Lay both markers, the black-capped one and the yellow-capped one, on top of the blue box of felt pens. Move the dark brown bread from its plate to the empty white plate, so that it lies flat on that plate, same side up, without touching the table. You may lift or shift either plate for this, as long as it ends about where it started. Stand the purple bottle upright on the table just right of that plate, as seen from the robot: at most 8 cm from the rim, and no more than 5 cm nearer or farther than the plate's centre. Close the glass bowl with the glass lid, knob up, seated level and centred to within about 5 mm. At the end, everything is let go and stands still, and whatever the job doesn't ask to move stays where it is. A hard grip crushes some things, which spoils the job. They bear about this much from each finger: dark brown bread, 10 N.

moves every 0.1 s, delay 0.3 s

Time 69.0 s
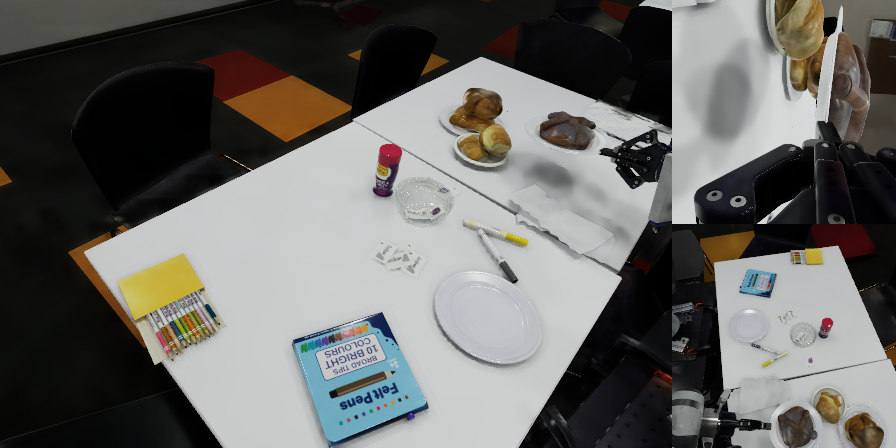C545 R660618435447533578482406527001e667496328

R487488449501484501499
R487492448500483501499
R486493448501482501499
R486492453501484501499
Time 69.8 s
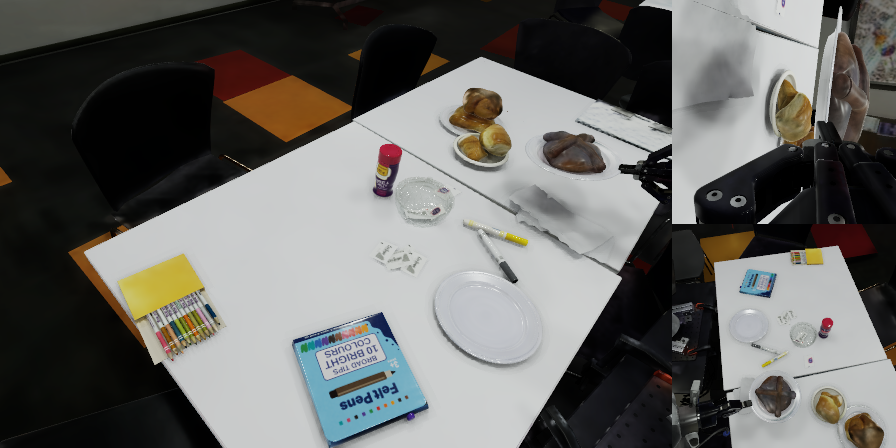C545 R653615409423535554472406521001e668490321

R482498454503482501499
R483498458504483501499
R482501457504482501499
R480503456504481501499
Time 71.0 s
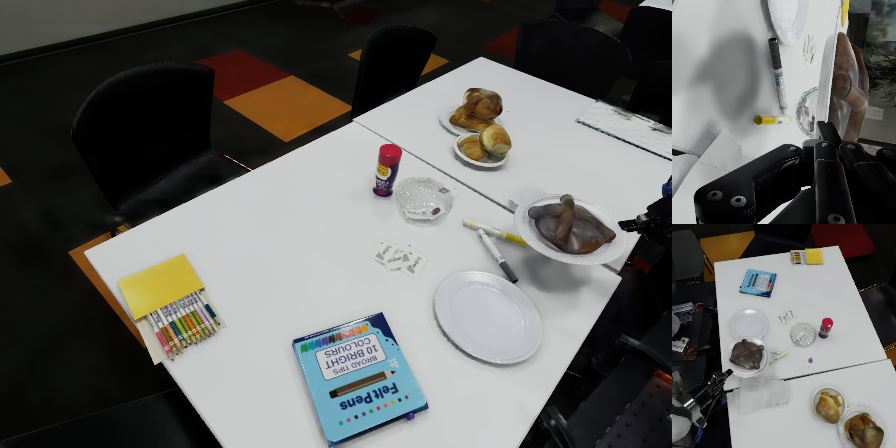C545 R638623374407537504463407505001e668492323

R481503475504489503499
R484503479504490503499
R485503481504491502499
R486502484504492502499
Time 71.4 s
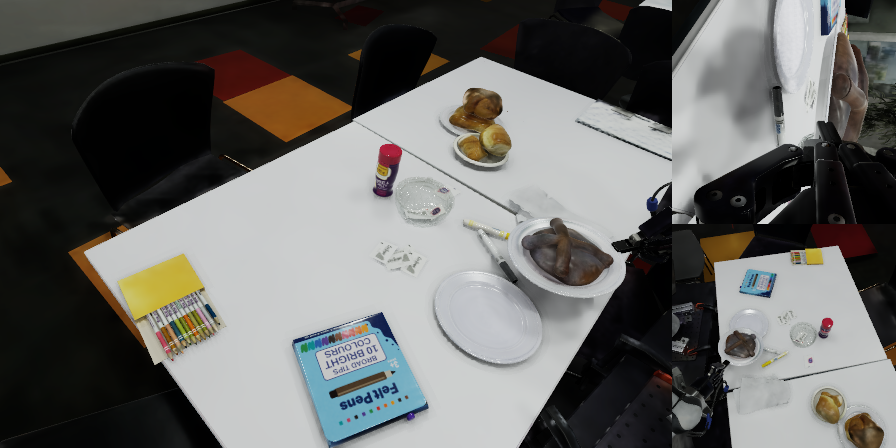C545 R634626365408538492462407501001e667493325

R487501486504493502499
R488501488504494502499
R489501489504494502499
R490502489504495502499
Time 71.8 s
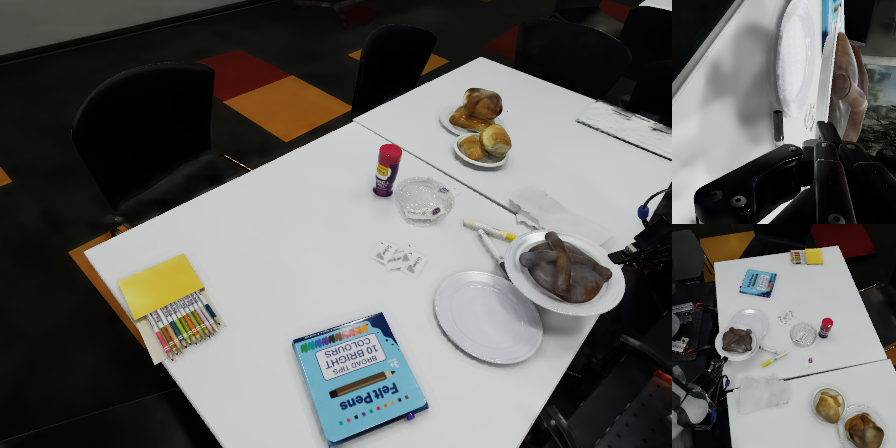C545 R631628360409537484463407497001e666494327

R490502489504495502499
R491501492504496502499
R492500494504497502499
R493499496504498502499
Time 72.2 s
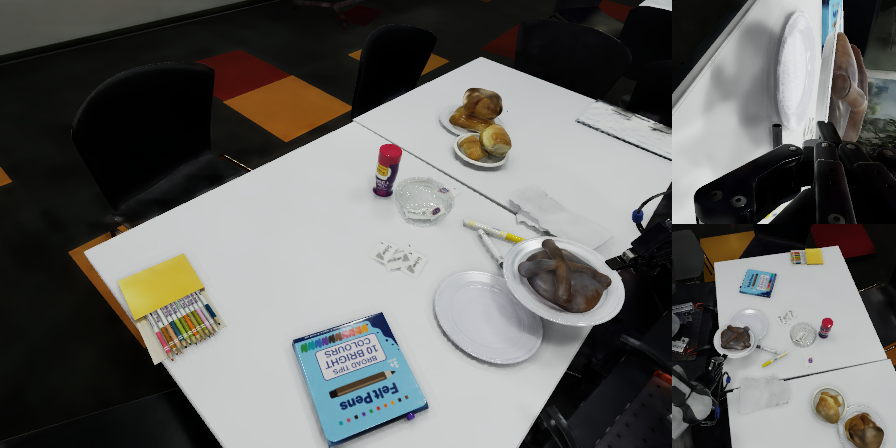C545 R629629358409537479463407496001e665494328

R494498498504499502499
R494498498504499502499
R495498498504499502499
R495498498504499501499
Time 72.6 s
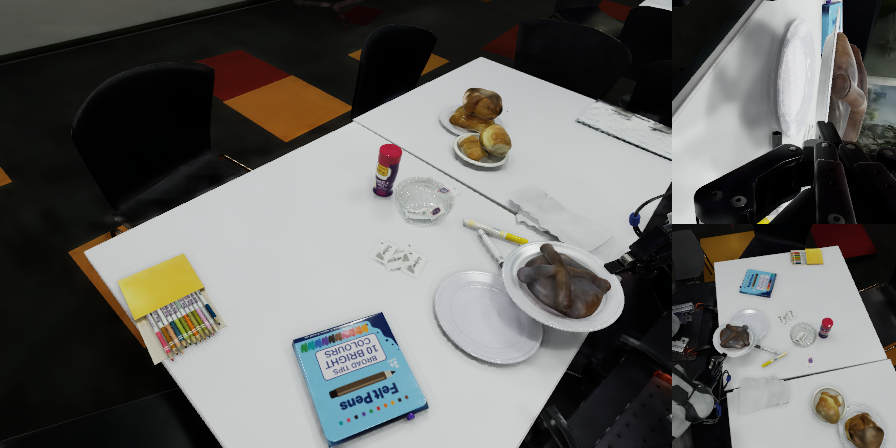C545 R628629357410537478463407496001e665495328

R496498499
R498498499
hold
R501498501
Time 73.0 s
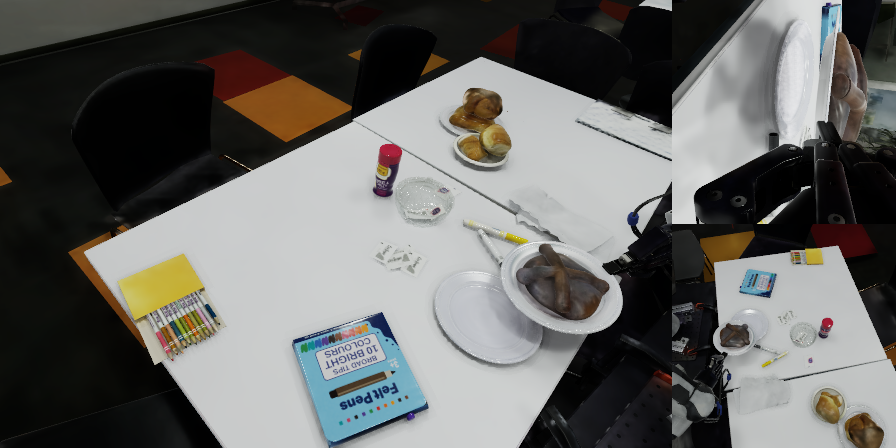C545 R627629356410536477465407492001e665495328

R501497502
R501497502
R500497502
R499498502
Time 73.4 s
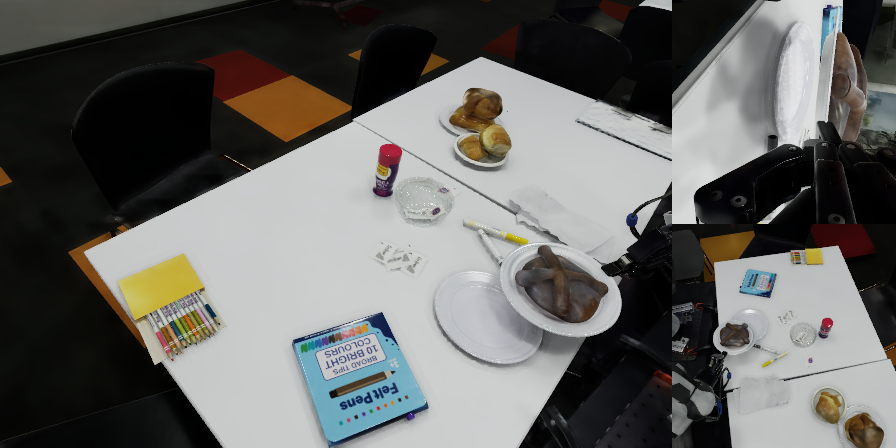C545 R627630356410536477465407491001e665495328

R499499502
hold
hold
hold
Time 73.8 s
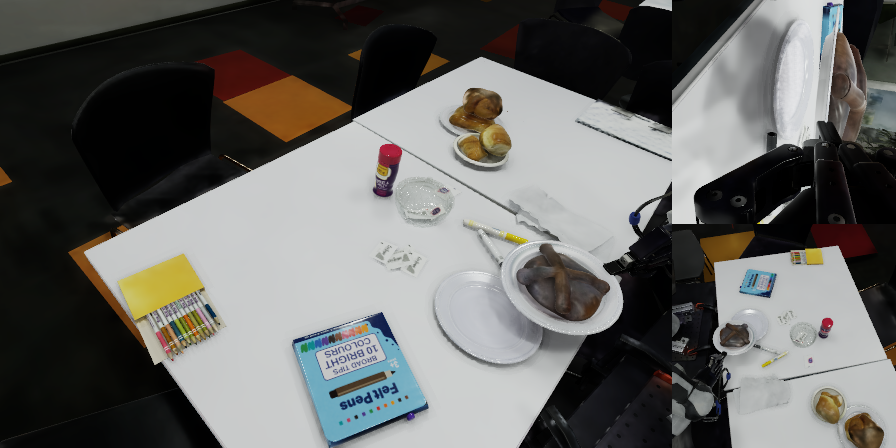C545 R627629356410537478465407491001e665494327

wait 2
R488506497500500497499
R476511494500500495499
R467513491501500492499
R464512489502499491499
R472507490503498488499
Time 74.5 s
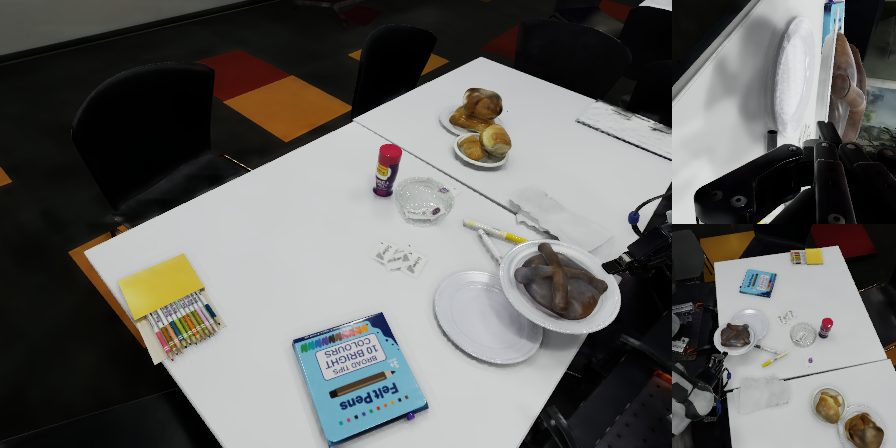C545 R625630356410538480463407491001e664494327

R482502492504498486499
R489499495505498484499
R492498496505499484499
R492496496504500485499
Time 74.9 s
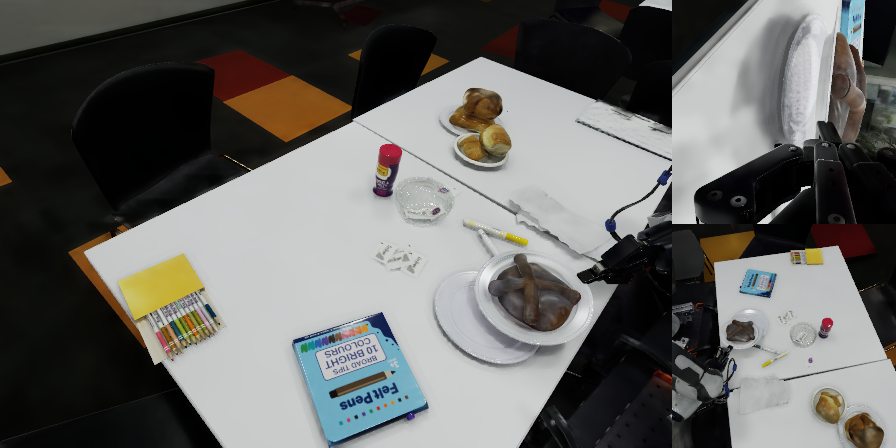C545 R616635354414547480454412490001e659491326

R491494496503500486499
R491490496502500487499
R492487497502500487499
R492485497502500487499
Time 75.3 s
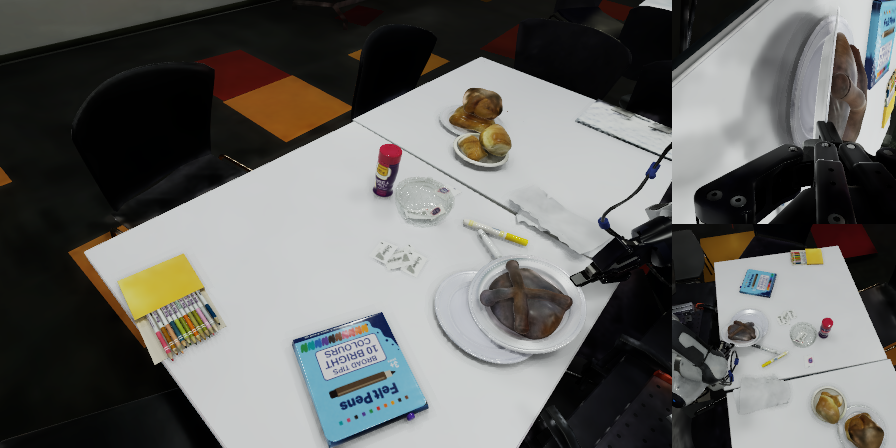C545 R614635353422559482442420485001e652485321

R491484497502500487499
R490484496502500486499
R489483496503500486499
R488483496503500486499
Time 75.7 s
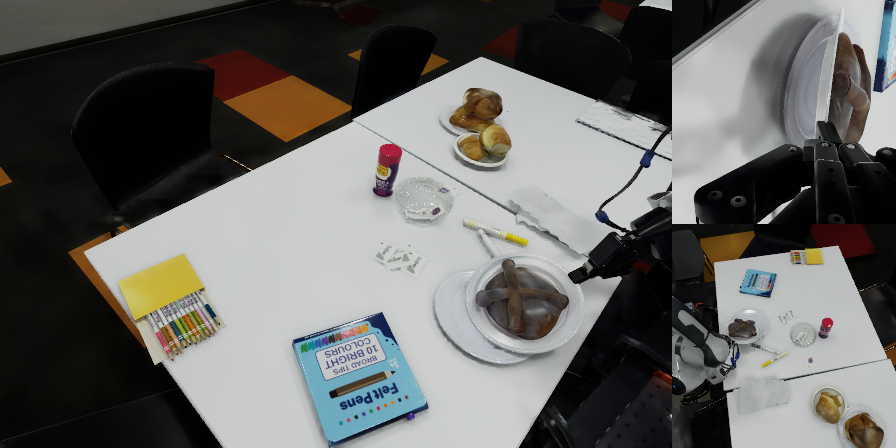C545 R612631353428568483434426484001e647479313

R487482495503500486499
R486482495503500486499
R486481495503500485499
R489486496503500489499
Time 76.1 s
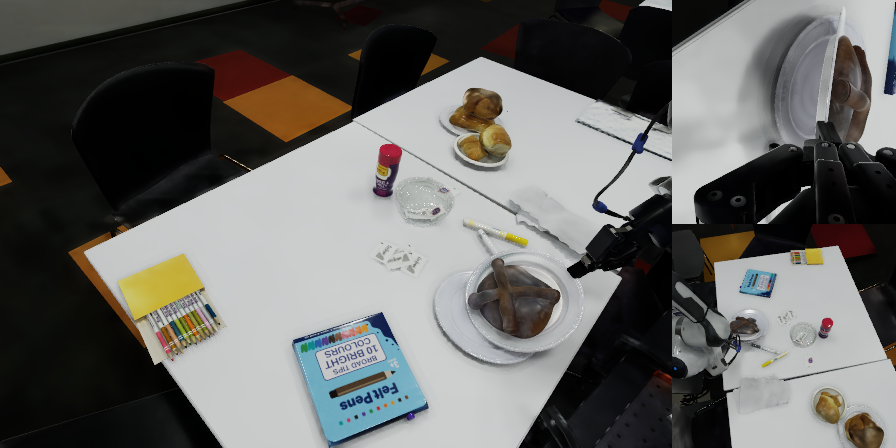C545 R609627352437576485426435482001e641475303

R494490497502499492499
R498495498501499496499
R500498499
hold
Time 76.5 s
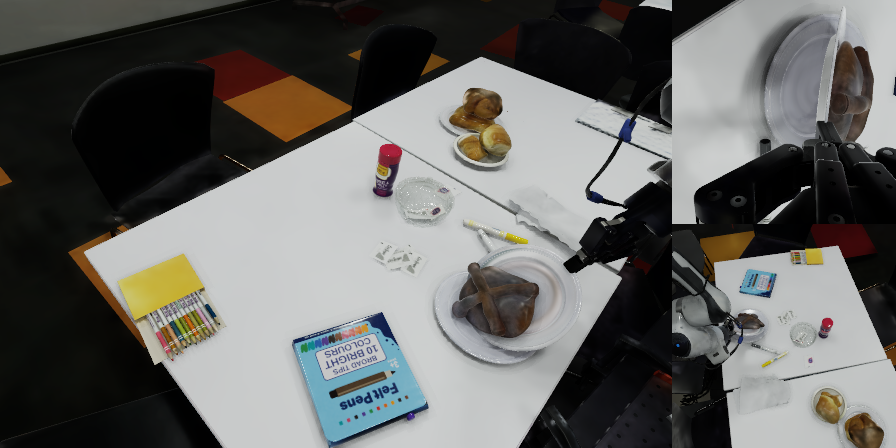C545 R605623351446583488419444481001e637472293

hold
hold
hold
hold
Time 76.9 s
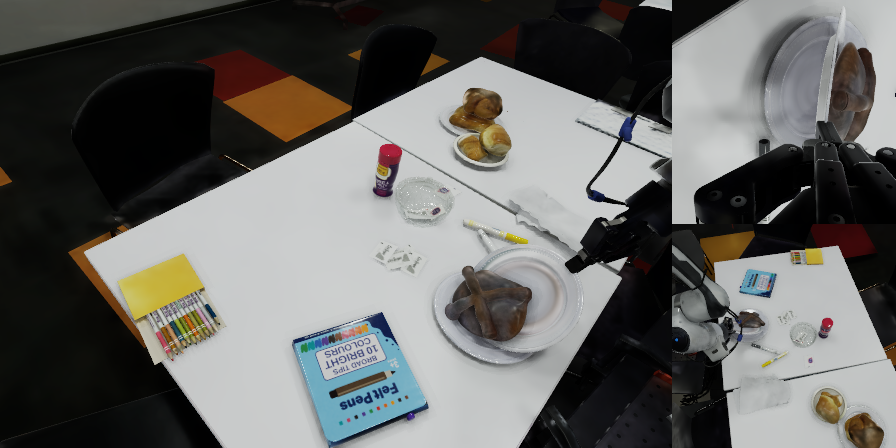C545 R605622351446584488419445481001e636471291

hold
hold
hold
hold
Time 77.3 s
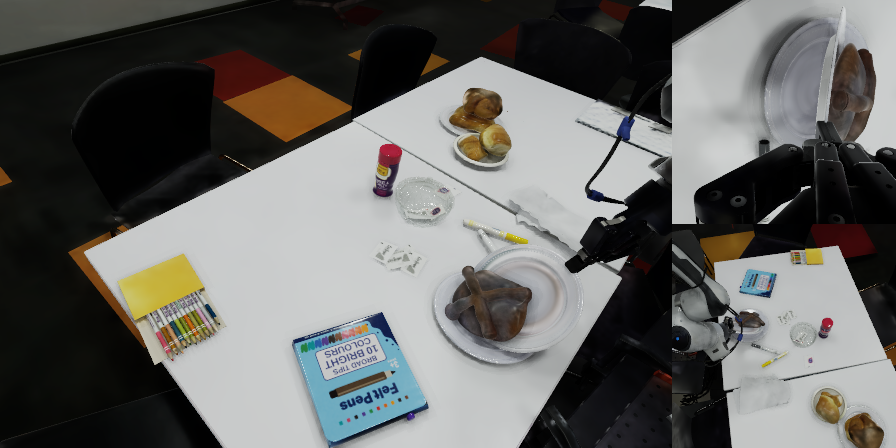C545 R605622351447584488418446480001e636471291

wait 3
R510498504
R520497506
R529495508499500502499
R533494509499501503499
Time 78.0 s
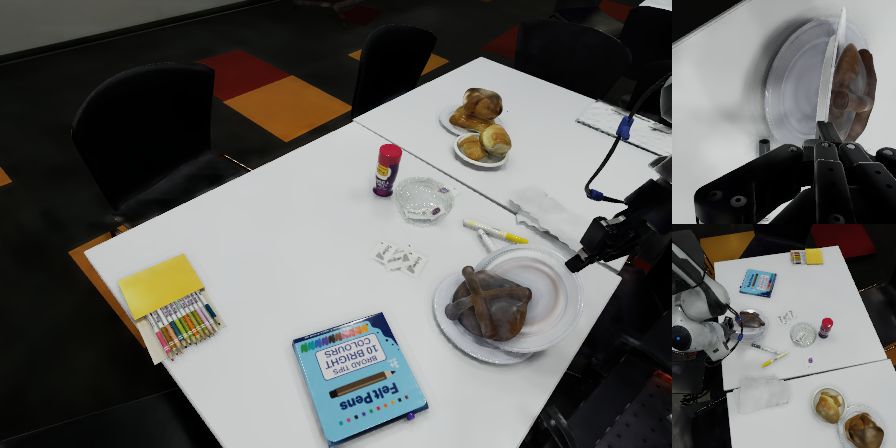C545 R606622351448584488418446480001e636471291

R534492508498501504499
R533492507498500505499
R532492507498499506499
R531492507498499506499
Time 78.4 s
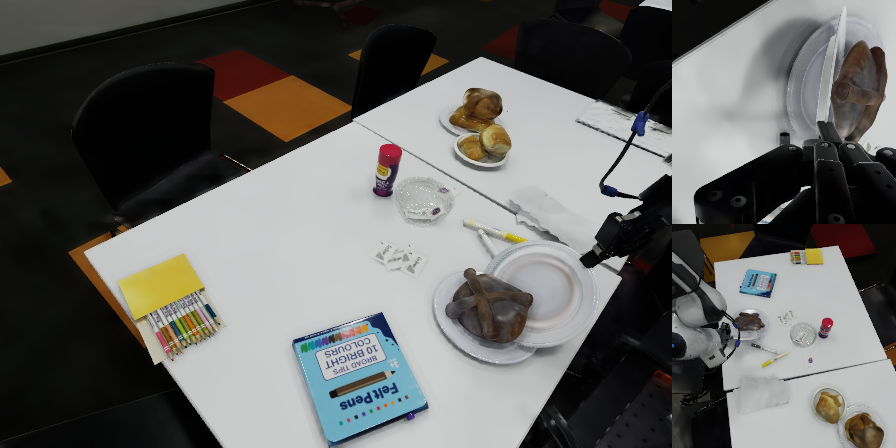C545 R615621354449585488417448481001e638471291

R531493507499498507499
R531493508499498508499
R530483513500501509499
R529472519500504510499
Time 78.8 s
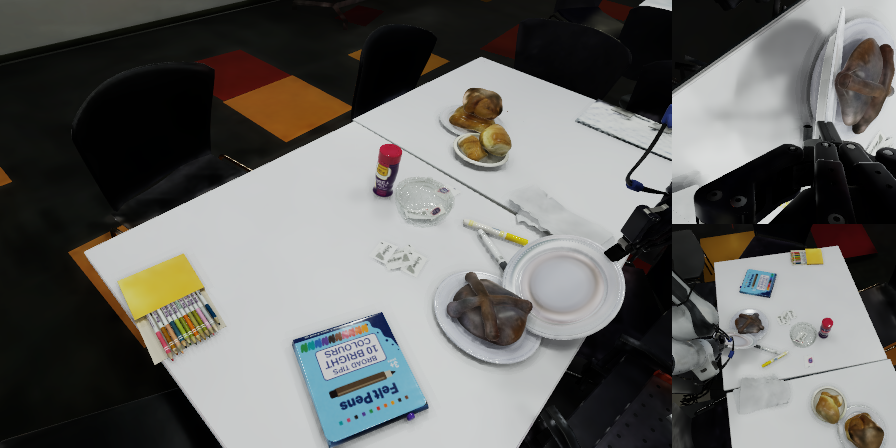C545 R626619356448584488418446483001e641471292

R526469528502510511499
R524469534503514511499
R516476529503513510499
R512483533503516511499
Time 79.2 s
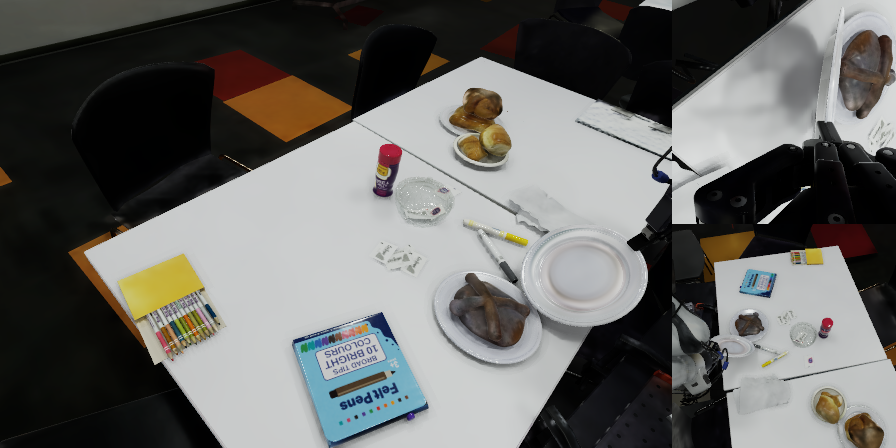C545 R635614361442581491420442487001e644472293

R511488538503517511499
R510492536503516511499
R513494540503518512499
R514495543503520513499
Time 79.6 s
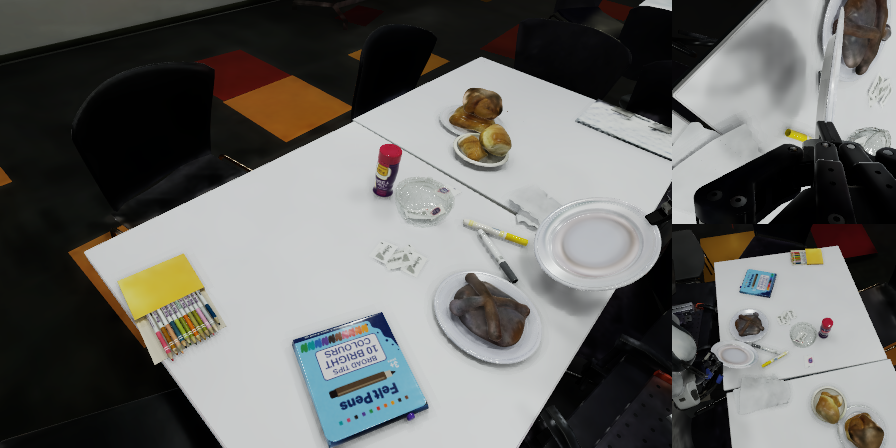C545 R642609370438578503422438496001e647472293

R511495537503517511499
R512495539504518511499
R512494543504519512499
R510495537504516510499
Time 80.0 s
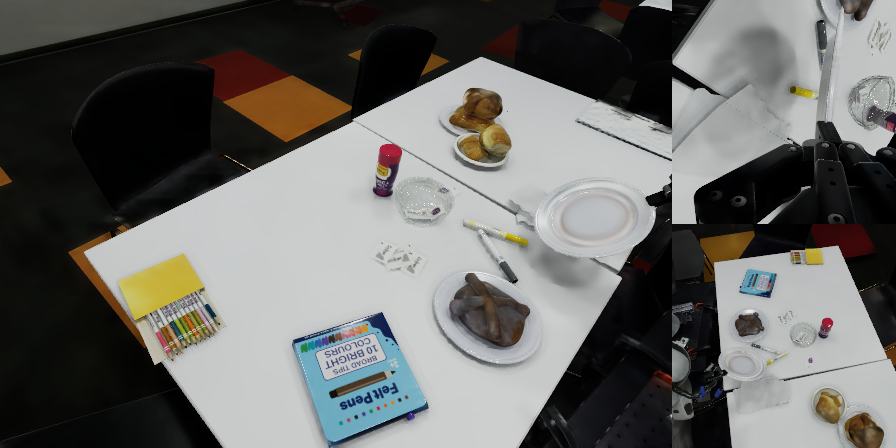C545 R647608381434573517427432508001e649473297

R512496540504517510499
R513496544505520511499
R511496538504517509499
R513498541504518509499
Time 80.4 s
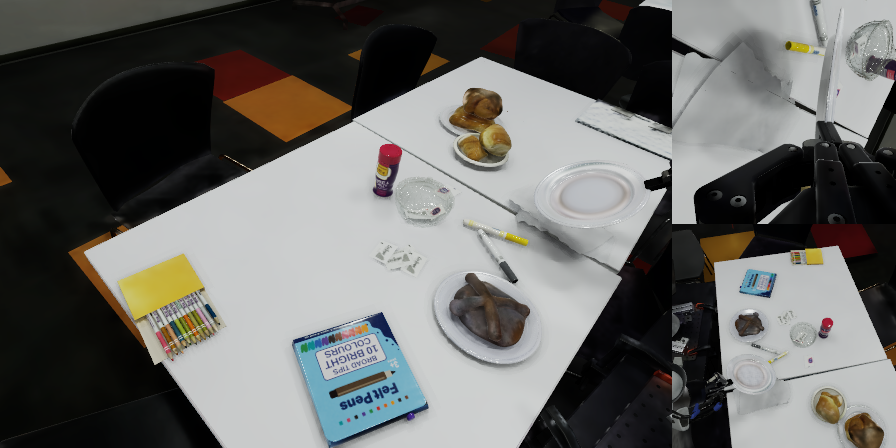C545 R651607390433568530434427517001e651475302

R514498545505520509499
R512499539504518508499
R512501542504519508499
R512503546504520508499
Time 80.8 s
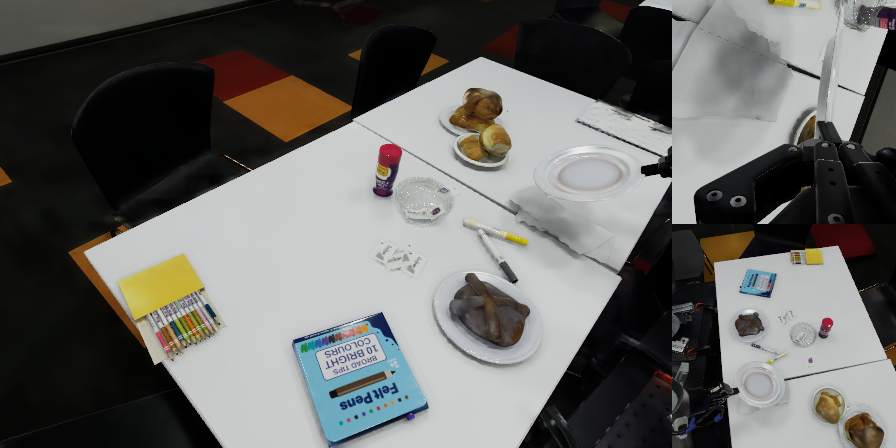C545 R654605401434561544444421525001e653477306

R510503540504517507499
R509505543504518507499
R509507547504520507499
R508506540504517506499
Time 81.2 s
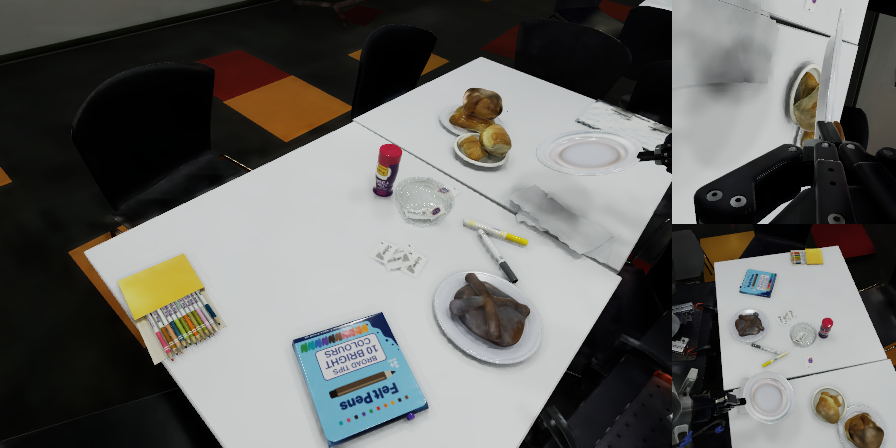C545 R657605412439555557455416532001e654479310

R507514540504518506499
R507521540504519506499
R507534537504516504499
R506544532503512502499
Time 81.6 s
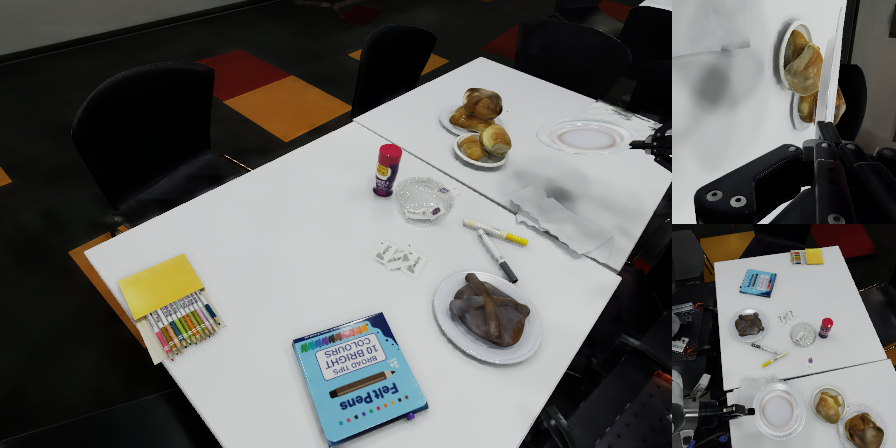C545 R659606422446549568468413537001e655482315

R506550528502508500499
R506553524502506500499
R505553521503505500499
R504550518503505500499
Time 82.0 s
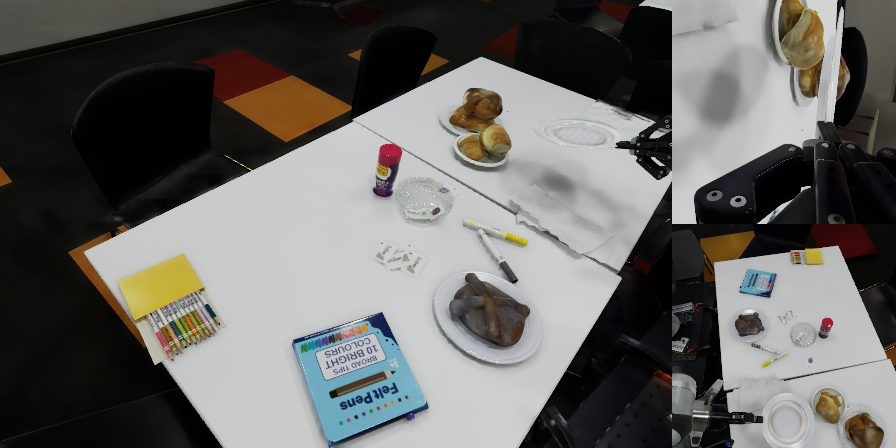C545 R660615430453545576477411539001e657488323

R503537515504504500499
R502531513503503499499
R501525512503503499499
R501521511503503499499
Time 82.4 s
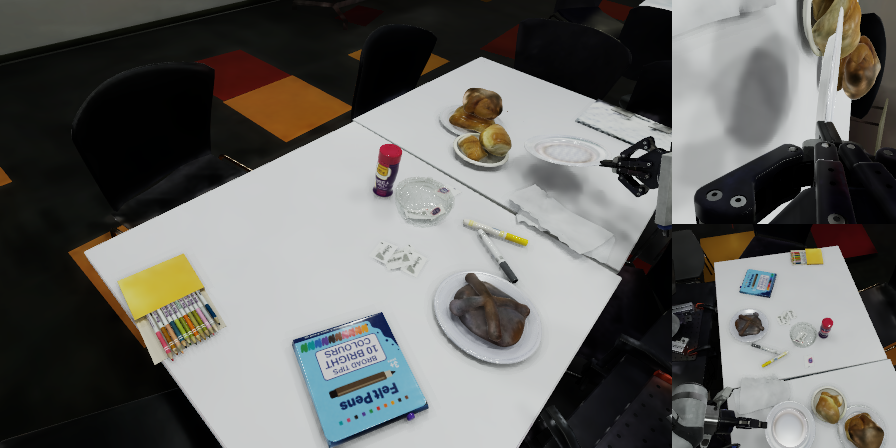C545 R661629433456546577479411541001e660497332

R500519510503502499499
R501517508503502499499
R501515507503502499499
R502513507503502499499
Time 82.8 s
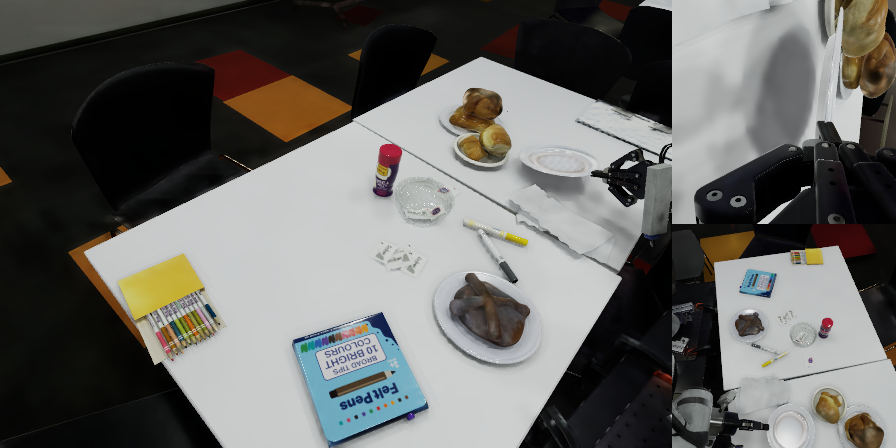C545 R662636435457547577479412542001e661502336

R501512507503502499499
R501511507503502499499
R501510506503503499499
R501508506503502499499
